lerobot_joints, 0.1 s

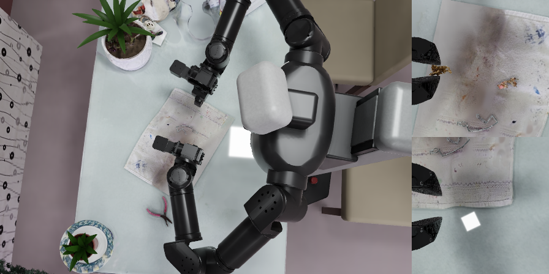R joints 120 -125 -86 -129 -143 -9 -76, 279 -140 66, 1 1 -100, -35 -94 -1, 35. L joints -53 49 -80 -119 143 30 83, 278 115 79, 1 -1 -100, -20 -98 0, 17. Camera 201 245 1535, 3 -16 -99, -98 -17 0
{"right_j1.pos": 120.5, "right_j2.pos": -124.6, "right_j3.pos": -86.0, "right_j4.pos": -129.0, "right_j5.pos": -143.3, "right_j6.pos": -8.6, "right_j7.pos": -75.8, "right_grip.pos": 38, "left_j1.pos": -53.5, "left_j2.pos": 49.1, "left_j3.pos": -80.0, "left_j4.pos": -119.4, "left_j5.pos": 142.7, "left_j6.pos": 29.7, "left_j7.pos": 83.3, "left_grip.pos": 18}

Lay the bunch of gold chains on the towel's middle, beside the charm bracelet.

{"right_j1.pos": 119.1, "right_j2.pos": -124.7, "right_j3.pos": -84.5, "right_j4.pos": -129.2, "right_j5.pos": -144.1, "right_j6.pos": -9.4, "right_j7.pos": -75.1, "right_grip.pos": 39, "left_j1.pos": -56.8, "left_j2.pos": 43.5, "left_j3.pos": -85.0, "left_j4.pos": -110.4, "left_j5.pos": 141.1, "left_j6.pos": 29.2, "left_j7.pos": 78.4, "left_grip.pos": 0}
